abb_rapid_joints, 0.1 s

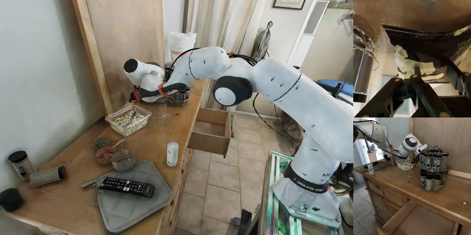R joints 3 64 -17 -51 -37 126 80, 848 -219 60, 23 -69 -69, 91 41 -11, 41. Camera 238 597 515, 38 -76 -54, -88 -48 5
MoveAbsJ [3.1,63.7,-16.8,-51.0,-36.6,126.3,80.4], vmax, fine, tool0;
g_MoveTo 41.4;

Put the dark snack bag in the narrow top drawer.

MoveAbsJ [2.3,59.3,-12.8,-56.1,-32.6,125.1,76.5], vmax, fine, tool0;
g_MoveTo 42.1;
